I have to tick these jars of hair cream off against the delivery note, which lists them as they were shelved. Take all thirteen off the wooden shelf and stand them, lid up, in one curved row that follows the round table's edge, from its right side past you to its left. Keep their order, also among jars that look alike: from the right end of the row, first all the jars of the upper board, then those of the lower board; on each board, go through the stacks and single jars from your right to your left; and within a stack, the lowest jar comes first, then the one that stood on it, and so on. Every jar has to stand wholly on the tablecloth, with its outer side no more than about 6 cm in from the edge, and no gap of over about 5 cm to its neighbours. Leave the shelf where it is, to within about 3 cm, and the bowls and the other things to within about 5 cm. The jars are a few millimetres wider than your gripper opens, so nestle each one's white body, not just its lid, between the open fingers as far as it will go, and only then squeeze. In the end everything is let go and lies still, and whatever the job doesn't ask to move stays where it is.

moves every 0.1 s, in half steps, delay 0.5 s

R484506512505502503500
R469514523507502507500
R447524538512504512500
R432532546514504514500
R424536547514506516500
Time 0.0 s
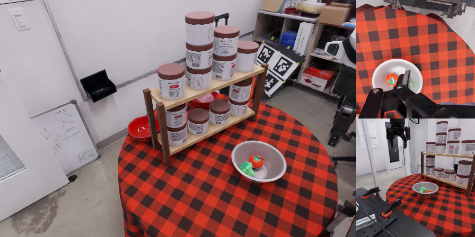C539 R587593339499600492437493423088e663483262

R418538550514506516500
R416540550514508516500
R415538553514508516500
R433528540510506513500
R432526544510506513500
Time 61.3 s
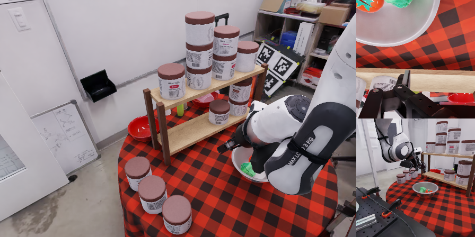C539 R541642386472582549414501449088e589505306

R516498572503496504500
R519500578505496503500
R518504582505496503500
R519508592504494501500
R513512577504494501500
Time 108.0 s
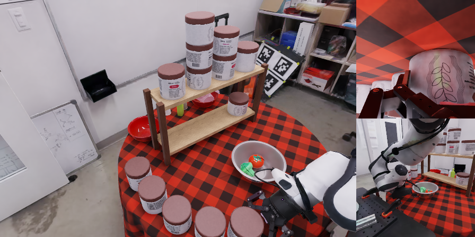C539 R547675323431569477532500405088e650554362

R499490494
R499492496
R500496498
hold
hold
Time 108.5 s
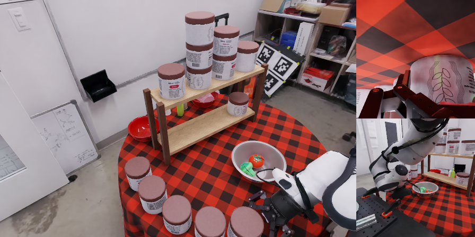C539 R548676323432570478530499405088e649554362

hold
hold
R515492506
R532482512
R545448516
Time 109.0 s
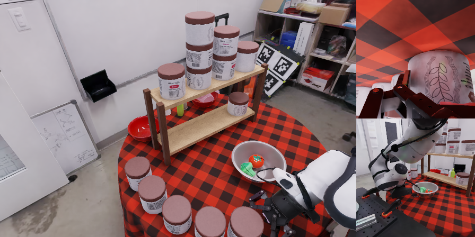C539 R548675323432570477531499405088e650552362

R551414515
R550376511
R551350507
R553354519499500496500
R557366530499506492500
R552410553498516486500
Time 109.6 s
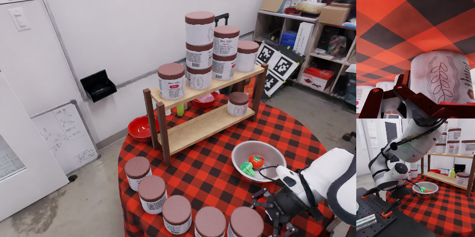C539 R551671325431570480529500404088e655547360

R545446572498522484500
R534472586498528484500
R520486568498522488500
R514492573496524488500
R510494587497528490500
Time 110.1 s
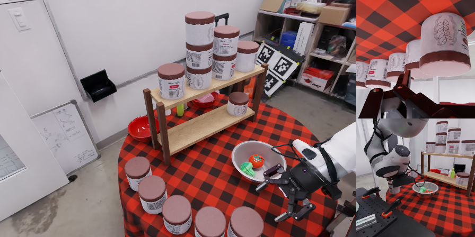C539 R557646331429568483526502403088e669528351

R509494606499534490500
R505494592499528492500
R505492594499530492500
R502492599499534492500
R501490609499538492500
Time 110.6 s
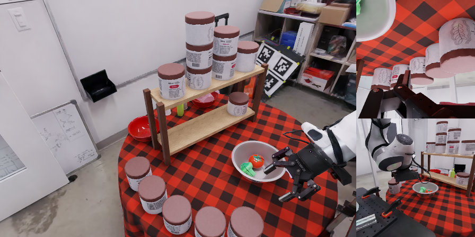C539 R562643343432573492512500401088e672517344

R500490615499540492500
R500490617499542492500
R502490611499540492500
R504492611497542492500
R506494612497546494500
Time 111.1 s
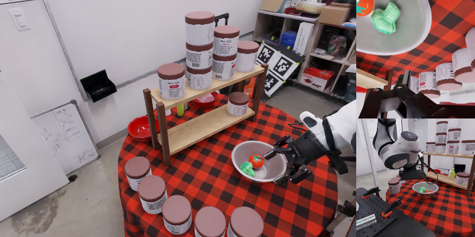C539 R565643359435576504493500400088e669513343

R504494602497542496500
R505494604497544496500
R503494609497546496500
R503494594498540498500
R500492599498544498500
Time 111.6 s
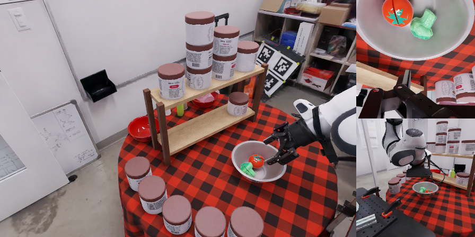C539 R567642376441579518470500405088e661510342

R502490603498548500500
R502492587498540500500
R499492591500542502500
R502492597500548502500
R501496579498540502500
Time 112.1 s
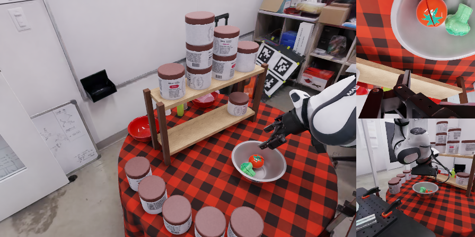C539 R569642392450581531448501415088e652508343

R498496585499542504500
R499494593499548504500
R505496608501554504500e402510494
R500496615501556504500
R492496588501542506500
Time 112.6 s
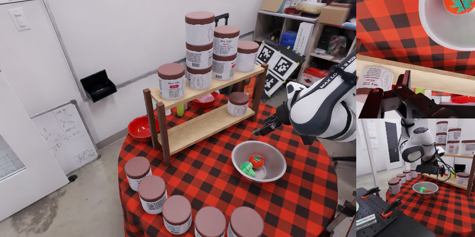C539 R572641407461581544427502432088e640507343

R486504585501538506500
R488514583501532508500
R494522586499532506500
R491530580499526506500e435546511
R486538569501518506500
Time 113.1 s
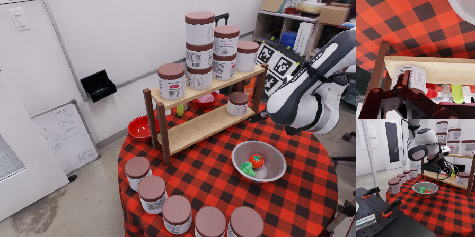C539 R574640422475580554411503454088e629508342

R480540557501512506500
R480542547501508506500
R484540543501506506500
R488536540501506506500
R487534538503504504500
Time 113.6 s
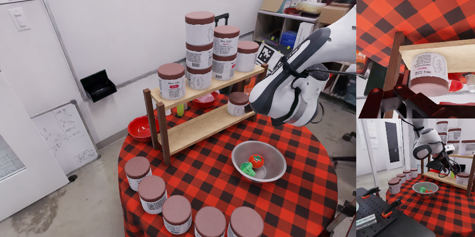C539 R575638433483579559405502469088e619511341

R487532538503504504500
R487532538503504504500
R488528532
R490526528e479530509
R491524521e479526507
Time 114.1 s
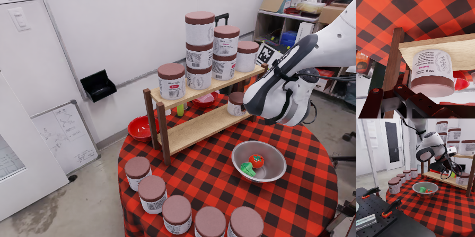C539 R573641438483578560404501471088e615515343

R488522518
R488522514
R488522514
R492520513
R495516511
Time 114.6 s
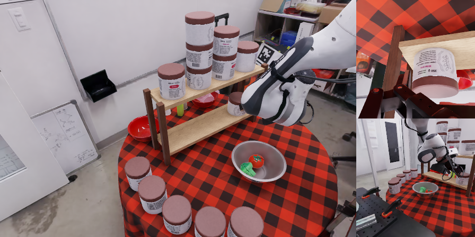C539 R573642441484577562404501473088e614518344

R497510507
R496502503
hold
R498496498
R499496496
